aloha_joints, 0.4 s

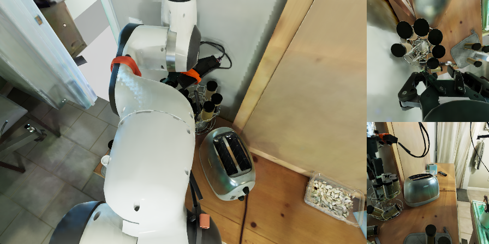R joints 6 16 19 -91 -4 105 -44, 587 258 262, 1 4 -100, -95 33 0, 66. Camera 197 7 853, 41 25 -88, 51 -86 0
[0.110, 0.274, 0.337, -1.581, -0.066, 1.841, -0.765, 0.75]

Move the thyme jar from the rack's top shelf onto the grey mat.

[0.114, 0.308, 0.330, -1.526, -0.099, 1.795, -0.766, 0.75]
